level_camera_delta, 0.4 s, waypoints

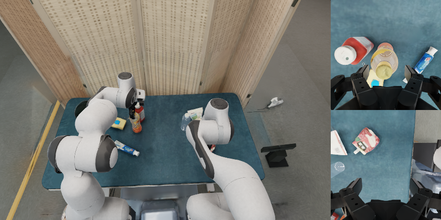R 207 935 445, -1 100 -1, 3 -1 -100, 85. L -201 1016 677, -1 100 -1, 7 -1 -100, 65. Camera 1236, 0 82 57, 100 0 0

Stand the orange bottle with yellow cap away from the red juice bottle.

L498506505501500499460
